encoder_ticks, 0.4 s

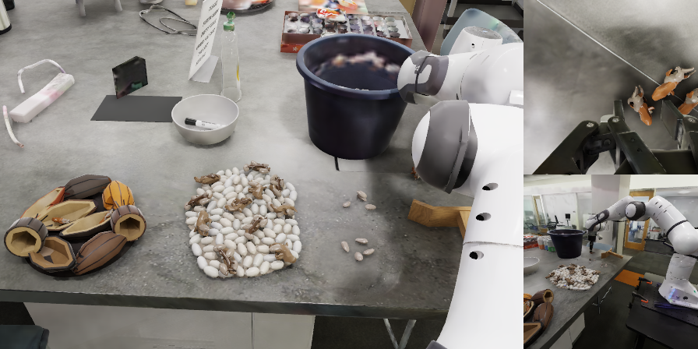R joints -18 53 1 -67 4 123 -52, 752 -209 12, 7 5 -100, -53 85 0, 44. Camera -124 199 717, 76 -1 -65, 0 -100 1
1847,2651,2065,1290,2088,3451,1458,44

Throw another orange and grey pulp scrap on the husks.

1851,2657,2064,1305,2085,3441,1463,19
